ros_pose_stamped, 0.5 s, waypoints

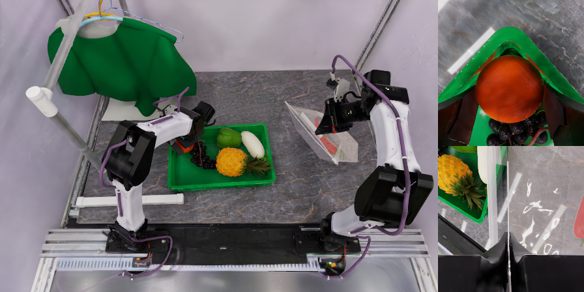R 298 -275 213, 36 55 -75, 41 -82 -40, 1. L 360 174 39, 39 45 -80, 77 -64 1, 77. Camera -178 10 942, 50 3 -87, 1 -100 -3
right_pose: {position: {x: 0.2975, y: -0.2753, z: 0.2133}, orientation: {x: -0.922, y: -0.155, z: -0.241, w: 0.260}}
right_gripper: {position: 0.0014}
left_pose: {position: {x: 0.3595, y: 0.1744, z: 0.0395}, orientation: {x: -0.860, y: -0.403, z: -0.286, w: 0.127}}
left_gripper: {position: 0.0769}

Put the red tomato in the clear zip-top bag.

right_pose: {position: {x: 0.2979, y: -0.2764, z: 0.1835}, orientation: {x: -0.931, y: -0.181, z: -0.264, w: 0.174}}
right_gripper: {position: 0.0000}
left_pose: {position: {x: 0.3578, y: 0.1659, z: 0.1021}, orientation: {x: -0.869, y: -0.381, z: -0.295, w: 0.107}}
left_gripper: {position: 0.0364}
